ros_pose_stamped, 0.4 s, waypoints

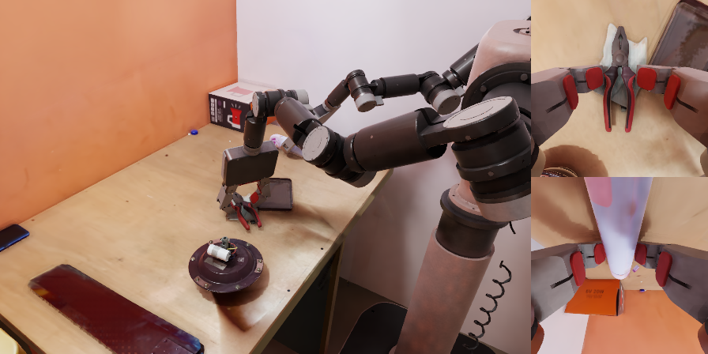R 675 -232 21, 58 -9 -81, 14 99 -1, 45. L 601 186 15, 28 -19 -94, -57 -82 0, 28. Camera 9 976 752, 46 -71 -54, -84 -55 1
right_pose: {position: {x: 0.6746, y: -0.2317, z: 0.0206}, orientation: {x: 0.067, y: 0.949, z: -0.028, w: 0.308}}
right_gripper: {position: 0.0447}
left_pose: {position: {x: 0.6014, y: 0.1865, z: 0.0148}, orientation: {x: 0.939, y: -0.297, z: 0.164, w: 0.051}}
left_gripper: {position: 0.0279}

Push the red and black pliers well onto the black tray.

right_pose: {position: {x: 0.5904, y: -0.2194, z: 0.0214}, orientation: {x: 0.050, y: 0.984, z: -0.011, w: 0.168}}
right_gripper: {position: 0.0437}
left_pose: {position: {x: 0.5945, y: 0.1858, z: 0.0501}, orientation: {x: 0.939, y: -0.302, z: 0.159, w: 0.051}}
left_gripper: {position: 0.0252}
